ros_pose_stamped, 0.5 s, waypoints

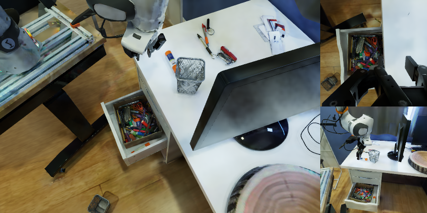R 327 286 114, -26 10 -96, 45 89 -2, 39. Camera 692 -46 666, -30 35 -89, 75 66 0
pose: {position: {x: 0.3270, y: 0.2862, z: 0.1144}, orientation: {x: -0.230, y: -0.963, z: -0.021, w: 0.138}}
gripper: {position: 0.0390}

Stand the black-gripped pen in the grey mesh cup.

pose: {position: {x: 0.4392, y: 0.4862, z: 0.0894}, orientation: {x: -0.232, y: -0.958, z: -0.037, w: 0.165}}
gripper: {position: 0.0301}
